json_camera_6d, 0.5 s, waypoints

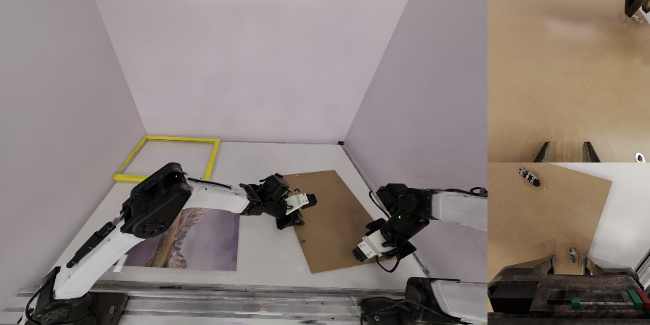R 405 272 555, -2 76 65, 38 61 -70, 29. L 197 200 631, 80 44 41, 3 65 -76, 26. Camera 590, 1 -76 -66
{"right": {"position": [0.405, 0.272, 0.555], "rotation": [0.925, -0.234, 0.299, 0.379, 0.608, -0.697], "gripper": 0.029}, "left": {"position": [0.197, 0.200, 0.631], "rotation": [0.603, -0.621, -0.501, 0.031, 0.646, -0.763], "gripper": 0.026}}

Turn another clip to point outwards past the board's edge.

{"right": {"position": [0.406, 0.290, 0.565], "rotation": [0.921, -0.237, 0.309, 0.389, 0.600, -0.699], "gripper": 0.017}, "left": {"position": [0.200, 0.218, 0.647], "rotation": [0.606, -0.626, -0.491, 0.049, 0.645, -0.762], "gripper": 0.025}}
